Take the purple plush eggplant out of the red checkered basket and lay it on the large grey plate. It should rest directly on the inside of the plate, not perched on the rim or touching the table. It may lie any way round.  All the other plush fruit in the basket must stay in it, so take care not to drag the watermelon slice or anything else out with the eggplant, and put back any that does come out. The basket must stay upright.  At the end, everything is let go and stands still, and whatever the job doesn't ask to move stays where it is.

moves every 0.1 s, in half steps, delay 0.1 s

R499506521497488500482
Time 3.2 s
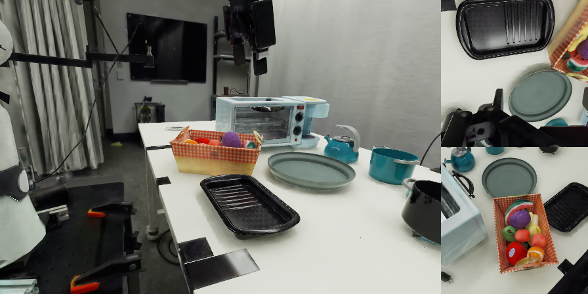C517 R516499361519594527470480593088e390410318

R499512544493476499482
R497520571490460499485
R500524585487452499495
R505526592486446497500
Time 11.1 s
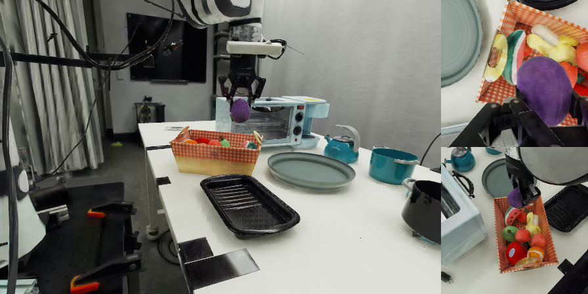C517 R518525422500600500401500488048e434412351

hold
hold
hold
hold
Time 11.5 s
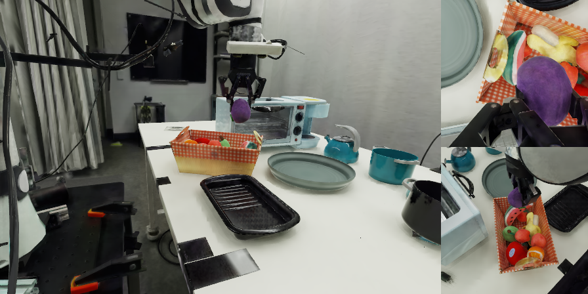C517 R518525422500600500401500488048e434412351

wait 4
R530496496
R557490491
R583490487
R599492485
R600496487
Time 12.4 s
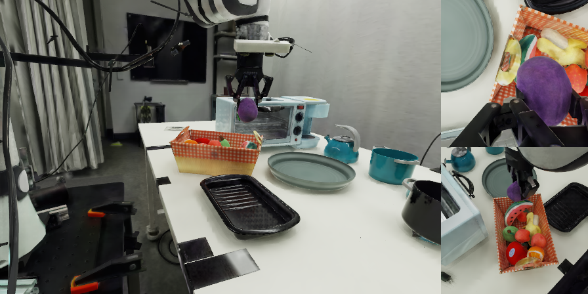C517 R525524420501600500401501489048e437413352

R602502488
R602508491
R598510492
R598518495
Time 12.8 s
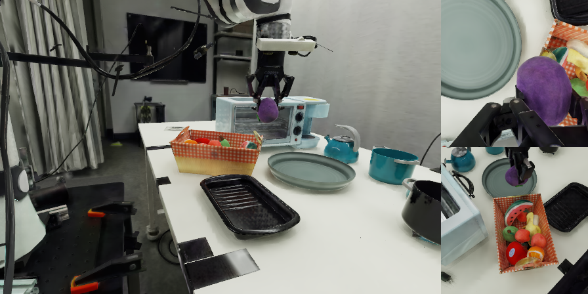C517 R539524417502600499401501489048e444417355

R598526495504496504490
R593528500504496504490
R591540500506496503490
R589548501507498504490
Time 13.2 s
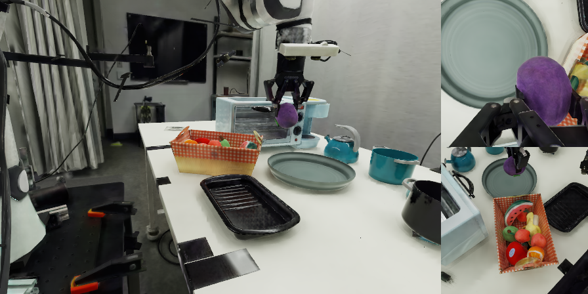C517 R552527414502600498401502488048e452423359

R583552501507498504490
R579562500507498504490
R574570502507498504490
R566572504507498504490
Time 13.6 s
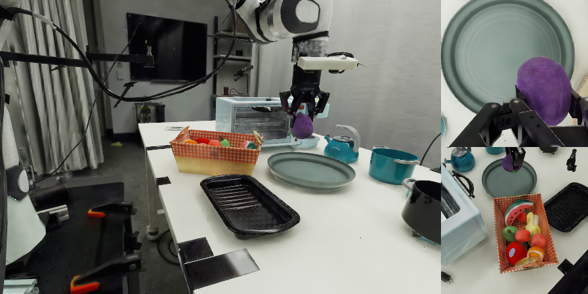C517 R563535412502600497401501488048e461431362

R558580507506498503490
R551586508507498501490
R547586510507500501490
R540590511508500500490
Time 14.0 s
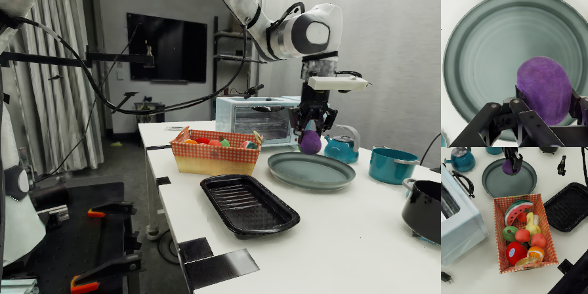C517 R569547411500600496401499487048e468440364

R534594511510500499490
R527580513511500500490
R521564513511500500490
R518536513513500499540
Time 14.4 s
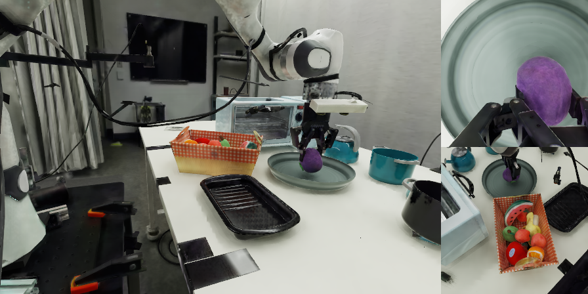C517 R572560411499600495401499488048e472447366

R517514514513500499540
R514506514513498499540
R513508513511498500532
R513506513511500500523
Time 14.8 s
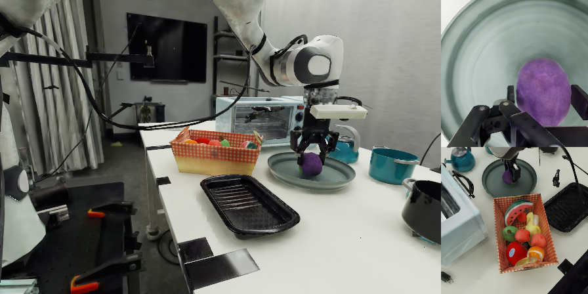C517 R573562411500600495401499487070e473449367

R513504513511500500514
R510504510510500499500
R506502506507500499500
R501502504
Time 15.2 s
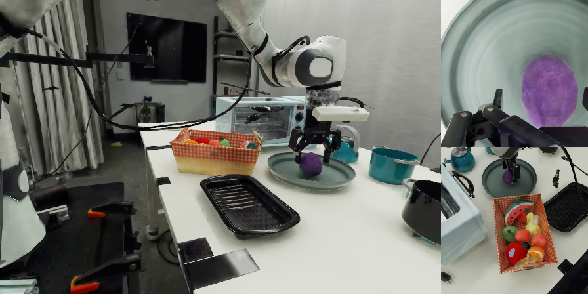C517 R574563412500600499401500487088e474450366

hold
R496500501
hold
hold
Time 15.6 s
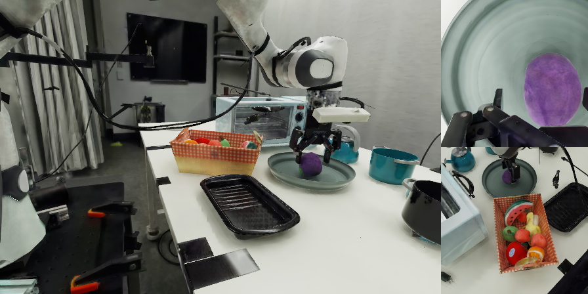C517 R574563413500600501401500487088e474450366

hold
R497472497
R497444497
R497404497
R493372496
R489366492
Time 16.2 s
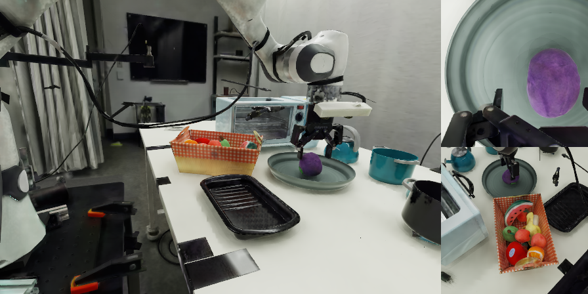C517 R576557414502600502401502487088e473448365

R484372487496500504500
R483414486494500506500
R484452485493500504500
R487480485493500504500
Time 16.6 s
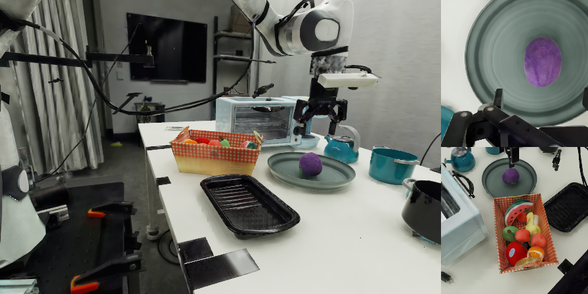C517 R576541415502600503401503487088e470442363

R489494483493500504500
R489494483493500504500
R490494484493500504500
R494494486494500503500
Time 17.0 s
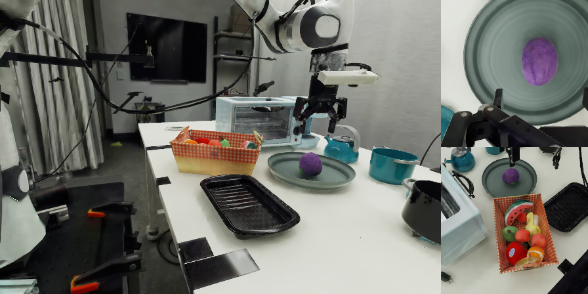C517 R575540414501600503401501487088e470441363

R497492489
R500490492
R501492496
R500494500
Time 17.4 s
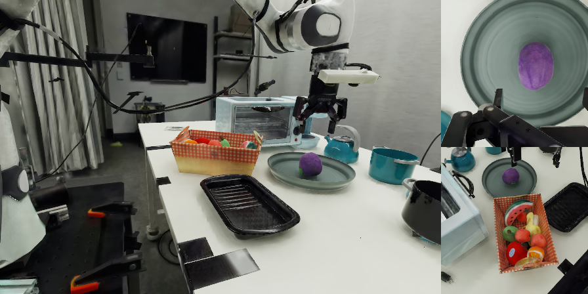C517 R574540413500600501401500486088e469441363

hold
hold
hold
hold
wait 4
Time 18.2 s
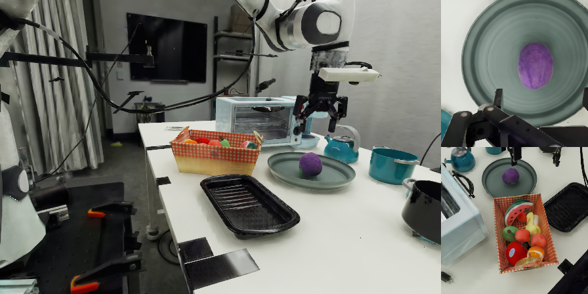C517 R574539413500600501401500486088e469441363

hold
hold
hold
hold
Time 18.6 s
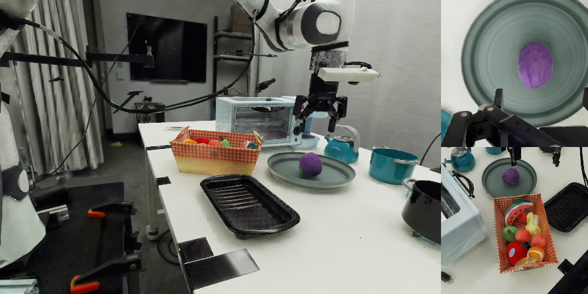C517 R574539413500600501401500487088e469441363

hold
hold
hold
hold
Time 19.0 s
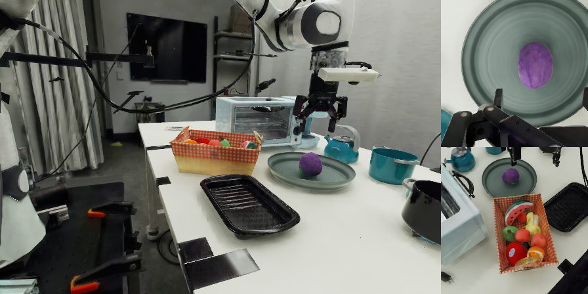C517 R574539413500600501401500487088e469441363

done
